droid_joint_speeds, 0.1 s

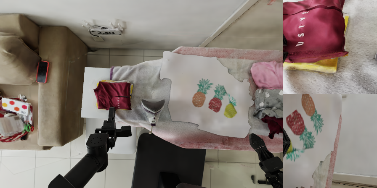R joints 65 -24 -38 -150 -35 19 27, 314 -275 153, 78 45 -43, 50 -87 -1, 0. L joints -5 124 -53 -136 31 22 15, 327 473 66, 60 13 -79, -77 -15 -62, 10. Camera 401 325 1089, 4 0 -100, 16 -99 0

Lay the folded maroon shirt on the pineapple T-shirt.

[0.00, 0.00, 0.00, 0.00, 0.00, 0.00, 0.00, 1.00, -0.21, 0.40, -0.05, -0.15, 0.15, -0.23, -0.15, 1.00]
